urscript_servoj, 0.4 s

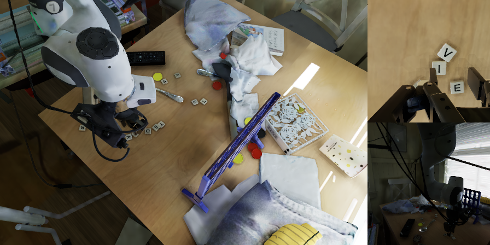R joints -39 32 34 -132 -40 153 -82, 500 -4 32, -3 0 -100, -94 -34 3, 43. Camera 844 -68 676, -37 28 -89, 58 81 2
servoj([-0.6848, 0.5529, 0.5969, -2.3010, -0.6976, 2.6642, -1.4237])
rq_move(132)

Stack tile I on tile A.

servoj([-0.6243, 0.6084, 0.5355, -2.2603, -0.7547, 2.7070, -1.3596])
rq_move(133)
